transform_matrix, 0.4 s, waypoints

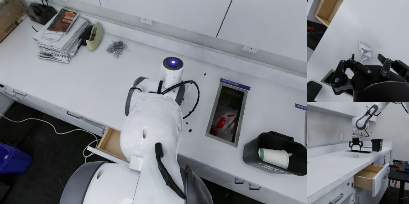R 584 90 70, -1 0 -100, 77 64 -1, 88. Camera 220 33 867, 41 15 -90, 33 -95 -1
matrix: -0.642 0.766 -0.014 0.584 0.767 0.642 -0.003 0.090 0.006 -0.013 -1.000 0.070; gripper: 0.088

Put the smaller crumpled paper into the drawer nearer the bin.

matrix: -0.614 0.789 0.004 0.593 0.789 0.614 -0.005 0.088 -0.006 0.000 -1.000 0.012
